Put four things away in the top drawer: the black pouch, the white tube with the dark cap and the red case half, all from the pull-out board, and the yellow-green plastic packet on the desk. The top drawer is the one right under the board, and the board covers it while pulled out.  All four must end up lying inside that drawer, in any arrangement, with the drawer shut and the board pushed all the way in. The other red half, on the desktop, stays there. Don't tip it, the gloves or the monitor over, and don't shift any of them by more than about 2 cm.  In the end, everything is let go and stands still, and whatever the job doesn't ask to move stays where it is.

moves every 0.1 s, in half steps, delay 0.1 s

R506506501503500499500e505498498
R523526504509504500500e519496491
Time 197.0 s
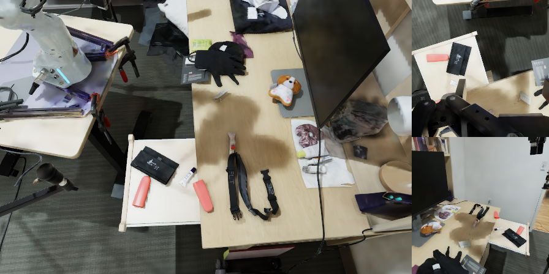C563 R450603384483599501525504597088e354543432

R548556506519508497500e544492480
R576592506528516495500e574488467
R601628504537526495500e604488455
R616660500541536497500e632492445
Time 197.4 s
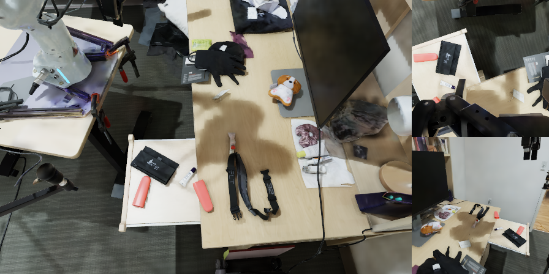C563 R458613386486598513530492595088e361543429

R625686490542548499500e655500438
R623710474541560501500e674514436
R613730454535572505500e686530437
R592750427527582508500e692550439
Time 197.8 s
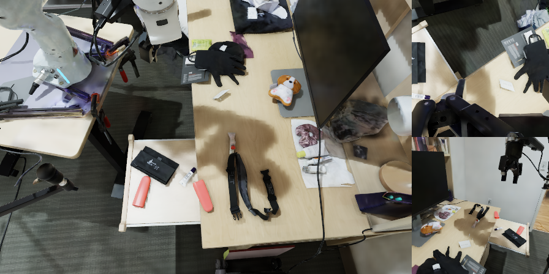C563 R476643385494593537554471579088e382544420

R561764398517590512500e692570444
R532688414508566512500e637556463
R507690398497568516500e632568469
R484692379487574518500e630582475
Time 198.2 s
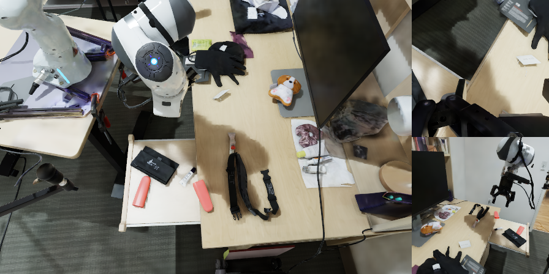C563 R481678372505589545581470550088e407552413

R451710346478586521500e638600476
R449660379481562518500e606580484
R419658367474560523500e602592487
R399642358467560525500e595598492
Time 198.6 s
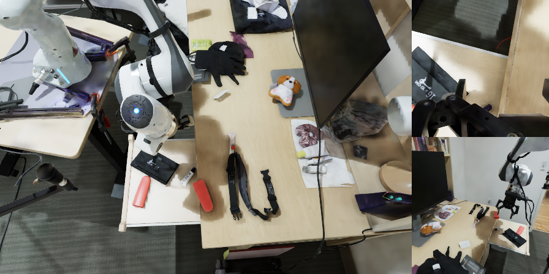C563 R472706353511594533596481519088e423564409

R376632341460564526500e594606496
R358616342456560529500e589610498
R362590359459550528500e574602501
R386560387465538524500e557584504
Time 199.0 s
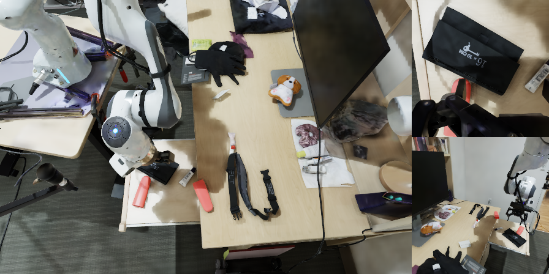C563 R451724330506599512599495491088e434577408

R427534423474526515500e541560507
R469514453483516508500e525536509
R497502472489508504500
R508496482493504501500
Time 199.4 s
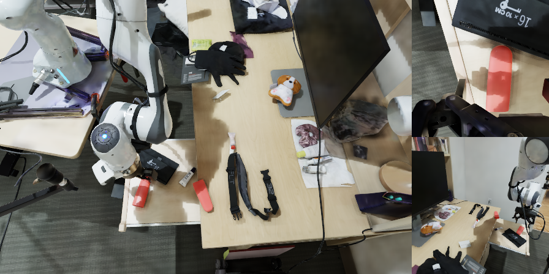C563 R441729322500600502598501481088e439585408

R510494487496504500500
R506494487
R503496488
R502496490
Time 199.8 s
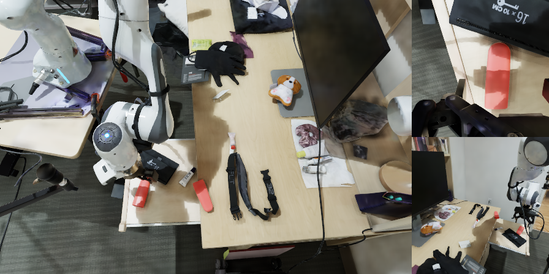C563 R442728321500600501598501480088e440585408

R502500495
hold
hold
hold
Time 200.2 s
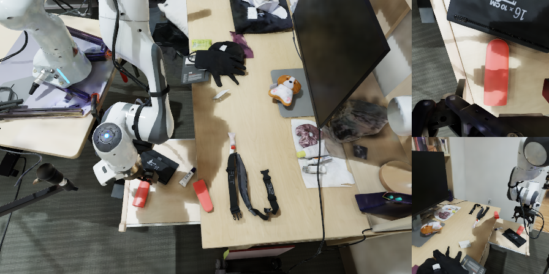C563 R442728321500600500598500480088e440586408

hold
hold
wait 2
R499516493500500500480
R498536486500500500480
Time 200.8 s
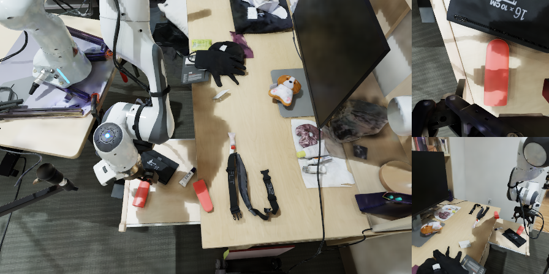C563 R442729321500600500598501479085e441587408

R496552479500500500484
R494564473501500498495
R495566476
R496562479
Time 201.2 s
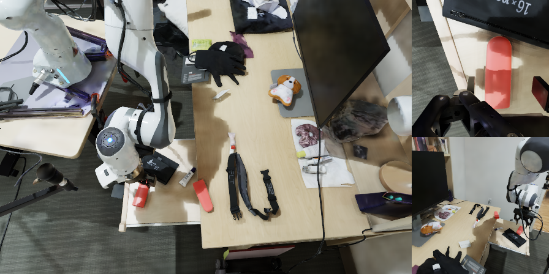C563 R441735318499600500597501477068e442592406

R500556485
R503550488502494496500
R506544492502494496500
R505538494502494496500
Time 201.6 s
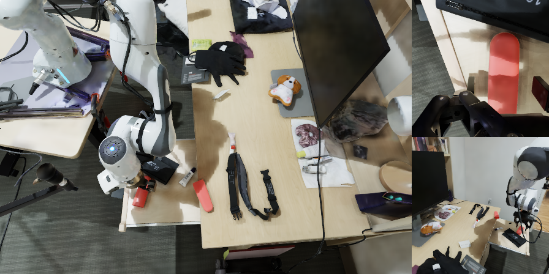C563 R441742317498600500597501477068e444597403

R504532495
R504528495
R503522497
R503516497
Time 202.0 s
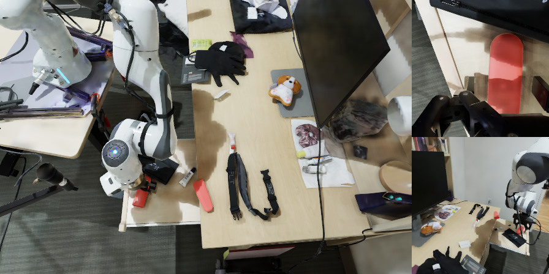C563 R441746317498600500597502478068e444600402

R503512497
R503508497
R503508497
R503506497
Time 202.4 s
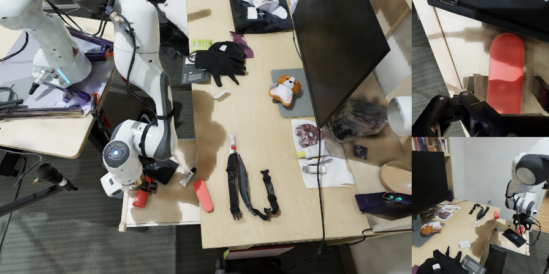C563 R441746317498600500597502478068e444601401

R503506499
R503504499
hold
hold
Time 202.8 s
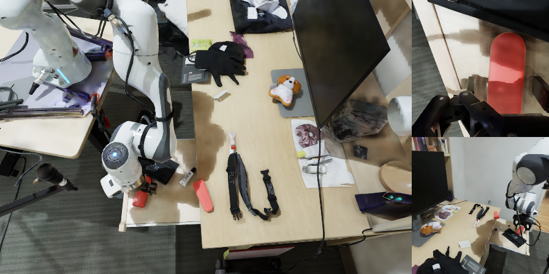C563 R441748316499600500598501480068e444601400

R504496502
R505496504
R502496505
R502496505
